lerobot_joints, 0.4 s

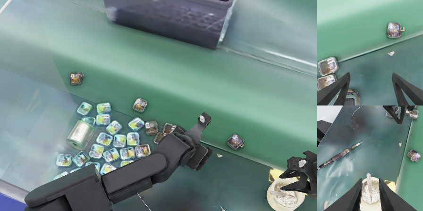R joints -77 28 93 -49 -6 75 -31, 508 -163 140, -21 60 -77, 94 34 1, 27. L joints 38 -17 -52 80 38 25 -59, 543 79 70, 53 -20 -83, -32 -95 2, 70. Camera 108 7 1054, 46 19 -87, 39 -92 0
{"right_j1.pos": -77.1, "right_j2.pos": 27.9, "right_j3.pos": 93.2, "right_j4.pos": -49.0, "right_j5.pos": -6.0, "right_j6.pos": 75.1, "right_j7.pos": -30.8, "right_grip.pos": 27, "left_j1.pos": 37.7, "left_j2.pos": -17.2, "left_j3.pos": -51.6, "left_j4.pos": 80.2, "left_j5.pos": 38.4, "left_j6.pos": 24.7, "left_j7.pos": -59.4, "left_grip.pos": 70}

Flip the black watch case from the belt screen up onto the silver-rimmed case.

{"right_j1.pos": -73.2, "right_j2.pos": 34.9, "right_j3.pos": 86.4, "right_j4.pos": -54.4, "right_j5.pos": -30.3, "right_j6.pos": 72.7, "right_j7.pos": -10.4, "right_grip.pos": 28, "left_j1.pos": 47.1, "left_j2.pos": -1.7, "left_j3.pos": -52.2, "left_j4.pos": 53.2, "left_j5.pos": 37.6, "left_j6.pos": 17.2, "left_j7.pos": -52.1, "left_grip.pos": 71}
